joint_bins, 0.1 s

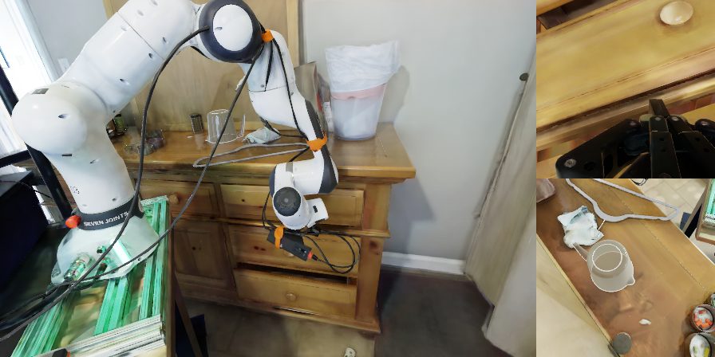R joints 2 55 0 -117 119 144 -150, 516 99 -245, 37 53 -76, -63 75 22, 0. Camera 202 -590 352, 24 86 -45, 94 -32 -9

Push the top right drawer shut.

130 134 126 133 129 125 128 1
